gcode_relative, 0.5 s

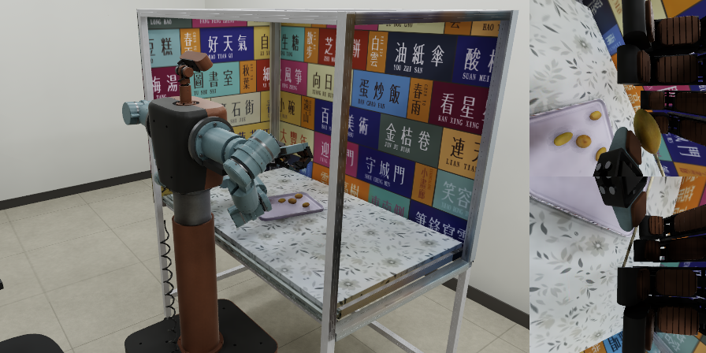R 461 -60 216, 10 -19 -98, -87 45 -18, 3, tips -66 -83 96, -68 -96 102, -42 -97 92, -14 -82 62, 5 -92 53. L 515 116 194, 50 -6 -86, 86 -7 50, 17, tips -70 83 99, -71 112 107, -45 114 102, -12 83 62, 8 92 53. Camera -723 -1440 851, 56 76 -34, 81 -59 0

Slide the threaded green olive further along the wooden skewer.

T1 G91 G1 X0.0 Y0.0 Z0.0 A0.0 B0.0 C0.0 S0.9
T1 M100 (thumb) 0.3 -0.7 -1.1
T2 G91 G1 X-0.8 Y-3.1 Z1.7 A0.0 B0.0 C0.0 S13.4
